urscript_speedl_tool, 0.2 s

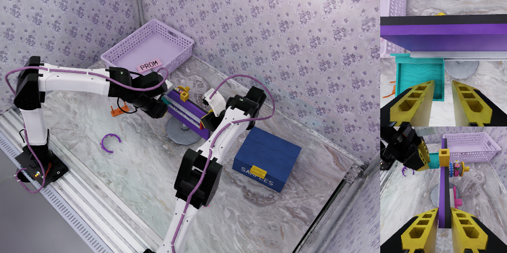R 53 881 641, -59 62 52, 67 2 74, 18. L -115 915 705, 34 86 38, 74 0 -67, 27. Camera 1057, 0 82 57, 100 1 0

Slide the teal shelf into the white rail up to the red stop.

speedl(in_tool([0.000, 0.000, 0.000, 0.00, 0.00, 0.00]), a=5) # right
rq_move(206) # right
speedl(in_tool([0.066, 0.052, -0.119, -0.23, 0.29, 0.40]), a=5) # left
rq_move(178) # left
